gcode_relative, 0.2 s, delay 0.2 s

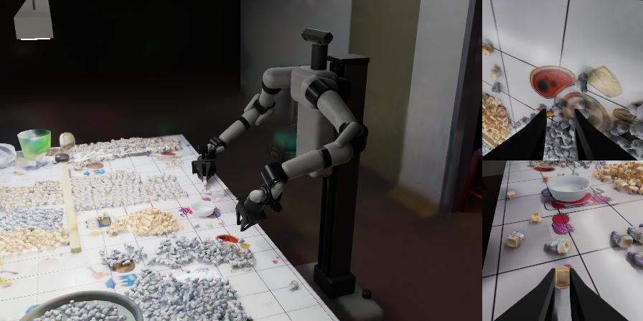R 397 -163 36, 23 93 -29, 97 -25 -3, 12. L 407 332 68, 25 -43 -87, -15 87 -47, 23. Camera 887 1715 825, -31 -89 -34, -95 33 0

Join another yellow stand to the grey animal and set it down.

T1 G91 G1 X0.0 Y-0.9 Z-3.3 A0.0 B0.2 C0.0 S0.0
T2 G91 G1 X0.8 Y2.4 Z-3.1 A0.8 B-1.4 C-1.1 S22.8
